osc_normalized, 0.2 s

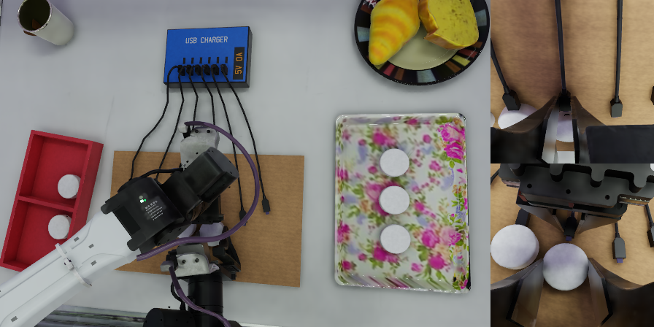R 242 -12 24, 91 16 -38, 18 -98 2, 48. L 296 -9 24, 22 2 -97, 2 -100 -1, 12. Camera 300 -206 705, 11 19 -98, 2 -98 -19

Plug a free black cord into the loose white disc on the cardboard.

[0.002, 0.003, -0.001, 0.003, -0.001, 0.004, 0.19, -0.017, -0.001, 0.004, -0.002, 0.023, -0.001, 1.00]
